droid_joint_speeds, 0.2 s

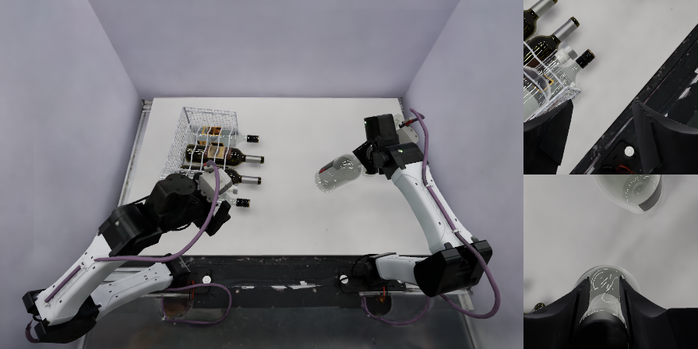R joints 12 74 72 -52 24 60, 324 -273 219, 61 -27 -74, -70 -62 -35, 30. L joints -51 42 65 -58 -1 0, 137 151 275, 54 -61 -58, -75 -66 -1, 66. Camera -158 46 961, 49 -1 -87, -1 -100 0

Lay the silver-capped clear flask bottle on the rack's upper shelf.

[0.16, 0.12, 0.06, 0.14, -0.10, 0.24, 1.00, 0.00, 0.00, 0.00, 0.00, 0.00, 0.00, 0.22]
